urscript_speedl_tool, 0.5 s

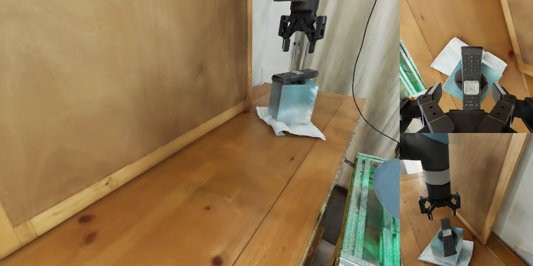R 294 110 791, 0 100 0, -54 0 84, 75. Camera 360, 0 44 90, 100 0 0

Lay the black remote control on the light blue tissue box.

speedl(in_tool([0.000, 0.000, -0.002, 0.00, 0.00, 0.00]), a=5)
rq_move(29)
